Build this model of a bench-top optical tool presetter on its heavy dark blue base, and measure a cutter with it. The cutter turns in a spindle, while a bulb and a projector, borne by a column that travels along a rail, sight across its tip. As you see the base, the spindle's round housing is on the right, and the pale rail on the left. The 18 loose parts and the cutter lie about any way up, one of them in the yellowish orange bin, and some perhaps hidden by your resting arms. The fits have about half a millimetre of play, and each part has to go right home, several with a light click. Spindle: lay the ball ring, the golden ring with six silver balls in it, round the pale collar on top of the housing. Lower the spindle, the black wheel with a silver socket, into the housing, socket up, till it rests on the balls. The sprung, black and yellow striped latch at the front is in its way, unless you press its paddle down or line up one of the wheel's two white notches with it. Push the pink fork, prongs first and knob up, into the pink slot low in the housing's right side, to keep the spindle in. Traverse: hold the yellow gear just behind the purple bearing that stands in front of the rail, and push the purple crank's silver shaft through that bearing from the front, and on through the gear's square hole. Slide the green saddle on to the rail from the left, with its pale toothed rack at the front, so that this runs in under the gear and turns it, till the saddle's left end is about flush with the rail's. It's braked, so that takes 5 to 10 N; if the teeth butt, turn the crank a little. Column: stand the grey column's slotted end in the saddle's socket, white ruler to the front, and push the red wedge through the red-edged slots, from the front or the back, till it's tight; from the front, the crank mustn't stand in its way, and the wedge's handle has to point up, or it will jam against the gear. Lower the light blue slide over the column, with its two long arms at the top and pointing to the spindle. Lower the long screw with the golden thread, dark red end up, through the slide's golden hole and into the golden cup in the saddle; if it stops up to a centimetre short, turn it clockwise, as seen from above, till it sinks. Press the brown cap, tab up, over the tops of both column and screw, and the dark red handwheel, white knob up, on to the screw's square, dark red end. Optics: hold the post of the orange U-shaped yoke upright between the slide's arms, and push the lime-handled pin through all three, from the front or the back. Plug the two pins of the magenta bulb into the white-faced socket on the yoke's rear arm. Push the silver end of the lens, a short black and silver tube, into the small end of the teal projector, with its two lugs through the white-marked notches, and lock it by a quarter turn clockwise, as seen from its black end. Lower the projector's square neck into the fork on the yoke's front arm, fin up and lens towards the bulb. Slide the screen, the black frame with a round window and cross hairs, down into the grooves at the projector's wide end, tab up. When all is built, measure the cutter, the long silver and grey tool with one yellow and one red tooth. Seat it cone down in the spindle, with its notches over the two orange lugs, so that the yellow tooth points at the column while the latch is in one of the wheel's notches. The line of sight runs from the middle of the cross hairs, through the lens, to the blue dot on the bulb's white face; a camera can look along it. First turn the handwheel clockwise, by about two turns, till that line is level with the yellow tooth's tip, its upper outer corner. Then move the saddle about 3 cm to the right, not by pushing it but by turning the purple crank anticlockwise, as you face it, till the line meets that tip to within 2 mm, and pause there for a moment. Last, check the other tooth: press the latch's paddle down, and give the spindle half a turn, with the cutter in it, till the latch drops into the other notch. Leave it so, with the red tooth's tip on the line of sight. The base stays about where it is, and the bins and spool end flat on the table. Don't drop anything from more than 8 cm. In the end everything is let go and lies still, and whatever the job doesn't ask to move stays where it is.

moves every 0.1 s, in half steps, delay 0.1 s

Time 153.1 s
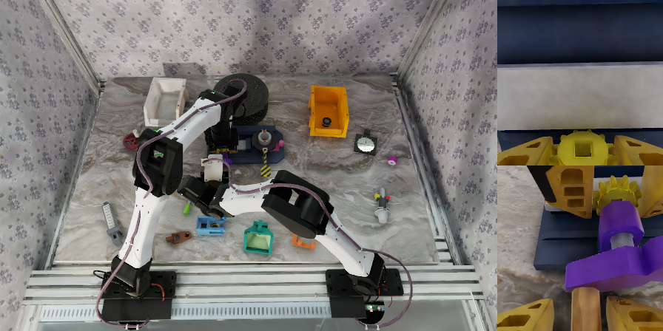C560 R474736380498548588600498504023 L473728396502600495600498502031

R502502499500500500494
hold
hold
hold
R502500499500500500486
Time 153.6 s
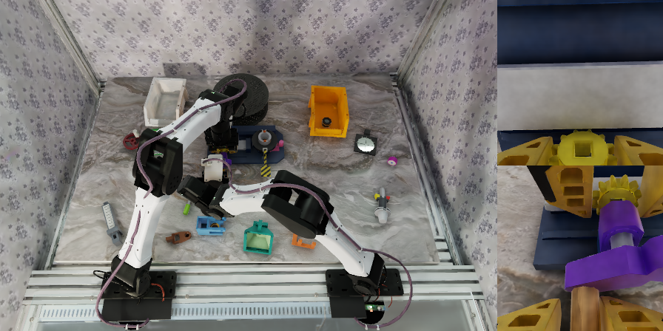C560 R474736379498548588600498504020 L473728396502600495600498502031

R502500499500500500486
R500498500500500500492
R500498500500500500493
R500498500500500500493
